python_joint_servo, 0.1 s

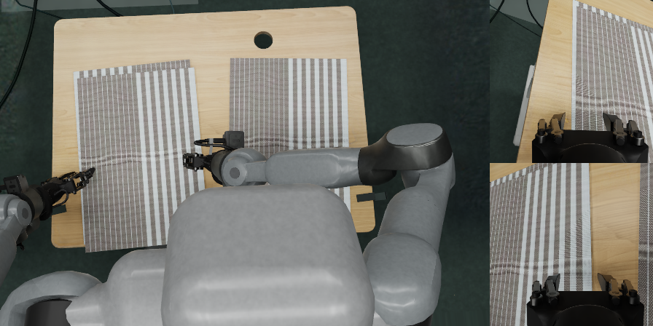R joints -17 65 -75 88 118 7 36, 354 83 23, 30 41 -86, 6 -91 -41, 61. L joints 79 -34 -9 -80 -72 20 10, 332 364 22, 49 -33 -80, 5 -91 41, 60. Camera 38 -21 1502, 20 -1 -98, -5 -100 0
right.servo_j([-0.295, 1.132, -1.306, 1.533, 2.052, 0.118, 0.628])
right.gripper.move(0.061)
left.servo_j([1.383, -0.601, -0.153, -1.400, -1.252, 0.348, 0.171])
left.gripper.move(0.060)

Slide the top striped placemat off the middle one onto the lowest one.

right.servo_j([-0.296, 1.136, -1.305, 1.535, 2.055, 0.119, 0.635])
right.gripper.move(0.060)
left.servo_j([1.388, -0.600, -0.152, -1.408, -1.255, 0.352, 0.165])
